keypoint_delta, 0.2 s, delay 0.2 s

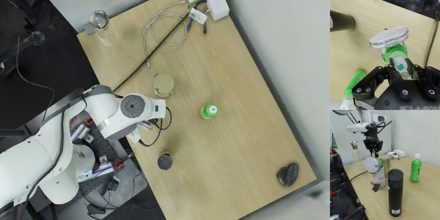R -80 1127 85, 4 100 3, -69 1 72, 32. Camera 1361, 0 100 8, 100 0 0

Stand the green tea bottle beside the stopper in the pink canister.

R504521502477500520521500473
